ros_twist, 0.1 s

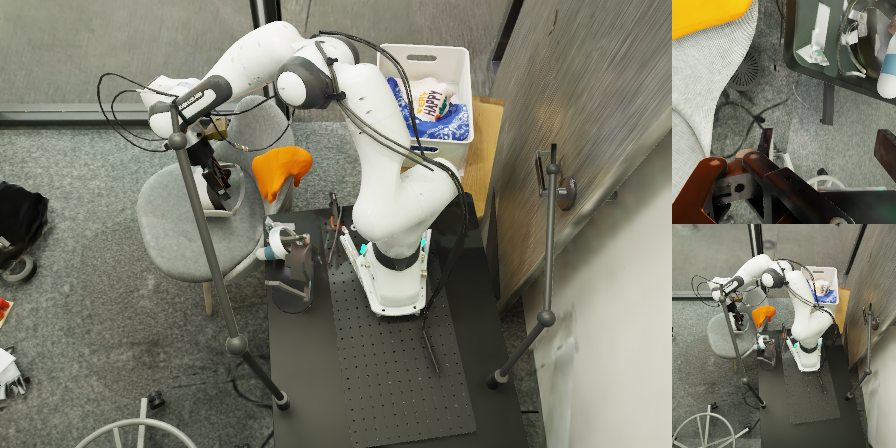R 429 -223 200, -42 53 -74, -10 78 61, 77. Camera 211 587 1629, -4 -43 -90, -100 10 0

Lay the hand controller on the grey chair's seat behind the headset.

twist: {linear: {x: -0.134, y: 0.210, z: -0.021}, angular: {x: 0.32, y: 0.10, z: -0.63}}
gripper: {position: 0.071}
